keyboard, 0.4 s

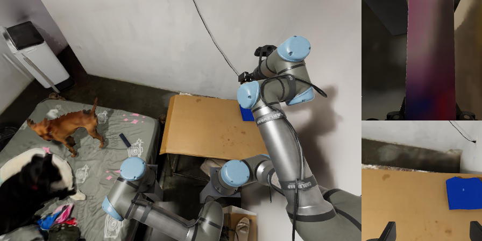R 342 552 561, 4 88 47, 100 -1 -5, 88. L 303 1533 -78, 5 96 27, 98 1 -22, 48. Camera 1874, 1 85 53, 100 -1 0

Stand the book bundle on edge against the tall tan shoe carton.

L> s1 z20
